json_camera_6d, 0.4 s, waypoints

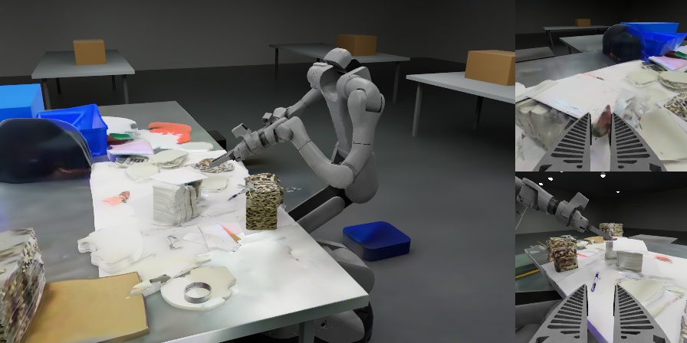R -9 -110 2267, -40 56 -72, -91 -14 40, 46. L -184 -35 1969, -85 40 34, 21 -34 92, 33. Camera 821, 0 -94 -34
{"right": {"position": [-0.009, -0.110, 2.267], "rotation": [-0.124, -0.814, -0.567, -0.907, -0.138, 0.397], "gripper": 0.046}, "left": {"position": [-0.184, -0.035, 1.969], "rotation": [-0.483, -0.851, -0.209, 0.205, -0.341, 0.917], "gripper": 0.033}}

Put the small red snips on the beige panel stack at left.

{"right": {"position": [-0.009, -0.110, 2.267], "rotation": [-0.124, -0.815, -0.567, -0.907, -0.138, 0.398], "gripper": 0.046}, "left": {"position": [-0.182, 0.014, 1.817], "rotation": [-0.501, -0.803, -0.322, -0.033, -0.355, 0.934], "gripper": 0.030}}
